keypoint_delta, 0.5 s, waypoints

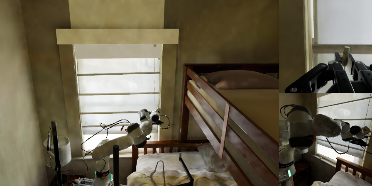R 169 1023 2318, 3 23 97, -100 -1 3, 17. Camera 1489, 0 33 95, 100 -1 0

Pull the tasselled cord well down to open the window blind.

R501653503486541485520542484
